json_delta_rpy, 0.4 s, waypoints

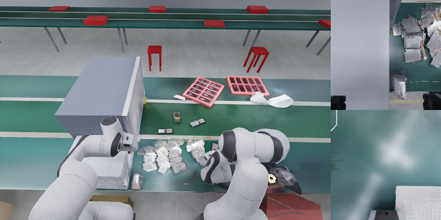R 335 -315 12, 5 -1 -100, 87 50 4, 0. L 322 273 302, -3 -1 -100, -1 -100 1, 78. Camera -96 17 1131, 67 0 -74, 1 -100 1

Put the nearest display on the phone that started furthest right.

{"right": {"position": {"x": 10.4, "y": 5.7, "z": 20.3}, "rotation": {"roll": 0.0, "pitch": 3.3, "yaw": 0.4}}}
